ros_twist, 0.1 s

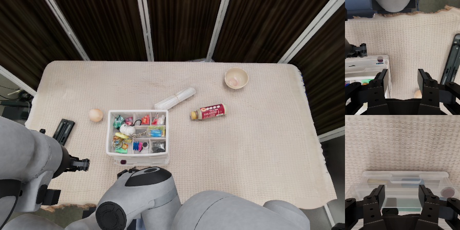R 209 94 113, 37 -2 -93, -1 100 -2, 48. L 201 243 335, 3 9 -100, 6 99 9, 42. Camera 144 -26 842, 37 1 -93, 1 -100 -1

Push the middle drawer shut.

right_twist: {linear: {x: 0.025, y: 0.001, z: 0.001}, angular: {x: 0.00, y: 0.00, z: 0.00}}
right_gripper: {position: 0.048}
left_twist: {linear: {x: 0.000, y: 0.000, z: 0.000}, angular: {x: 0.00, y: 0.00, z: 0.00}}
left_gripper: {position: 0.042}
